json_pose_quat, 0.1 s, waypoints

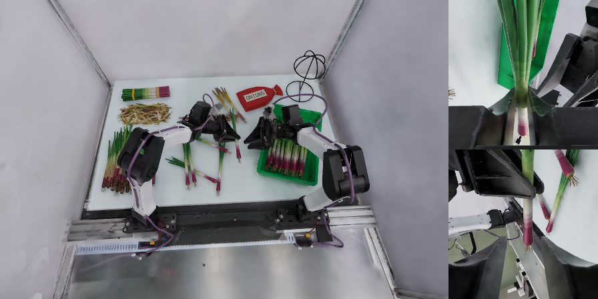R 271 -99 148, 16 90 -41, -1 -42 -91, 42. L 318 -53 119, 13 -88 -45, 4 -45 89, 13. Camera -169 13 963, 45 -1 -89, -5 -100 -1
{"right": {"position": [0.271, -0.099, 0.148], "rotation": [0.537, -0.840, 0.046, -0.068], "gripper": 0.042}, "left": {"position": [0.318, -0.053, 0.119], "rotation": [0.522, 0.850, 0.050, 0.045], "gripper": 0.013}}

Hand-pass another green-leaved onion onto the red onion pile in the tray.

{"right": {"position": [0.273, -0.100, 0.146], "rotation": [0.534, -0.842, 0.050, -0.065]}, "left": {"position": [0.319, -0.054, 0.127], "rotation": [0.524, 0.849, 0.043, 0.053], "gripper": 0.012}}
